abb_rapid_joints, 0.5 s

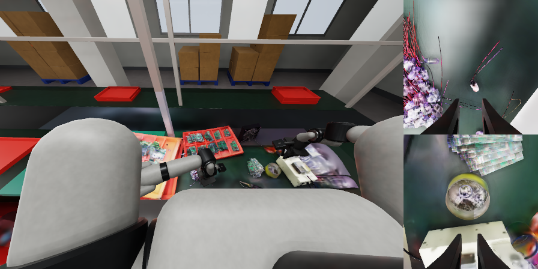R joints -33 92 -50 -115 -2 8 -56, 389 -373 173, 0 10 -100, 100 2 0, 13. L joints -20 30 -66 -114 22 85 0, 314 35 41, 2 -2 -100, -93 -38 -1, 20. Torso joints 660. Base. Camera 63 61 669, 70 -1 -72, 0 -100 1
T_ROB_R: MoveAbsJ [-32.7,91.5,-50.2,-114.6,-1.7,7.8,-55.8], vmax, fine, tool0;
T_ROB_R: g_MoveTo 13.5;
T_ROB_L: MoveAbsJ [-19.6,30.2,-66.3,-114.0,22.0,84.6,-0.3], vmax, fine, tool0;
T_ROB_L: g_MoveTo 19.6;
Set_torso [659.8];
Set_base [0.0,0.0,0.0];

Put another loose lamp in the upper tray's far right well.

T_ROB_R: g_MoveTo 14.4;
T_ROB_L: MoveAbsJ [-20.9,29.5,-68.0,-110.8,24.8,81.8,2.0], vmax, fine, tool0;
T_ROB_L: g_MoveTo 20.7;
